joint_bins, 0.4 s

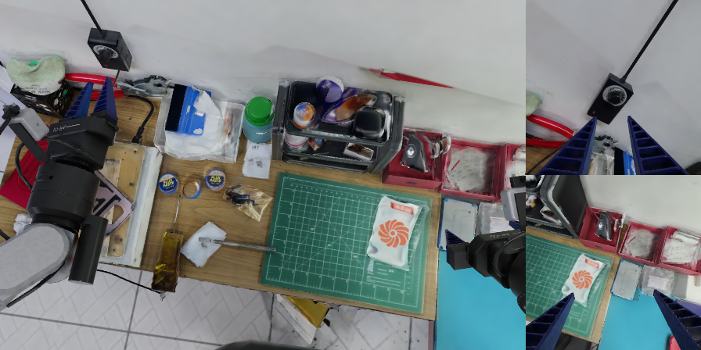R joints 2 -59 -19 -139 -62 84 -73, 342 -318 186, 55 15 -82, 27 -96 0, 103. L joints -3 69 -28 -124 -44 45 -45, 488 318 238, 100 2 -6, 5 -86 50, 41. Camera 168 9 961, 27 3 -96, 13 -99 0

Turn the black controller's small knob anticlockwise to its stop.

128 128 128 128 128 128 128 255 128 118 130 140 104 117 114 101
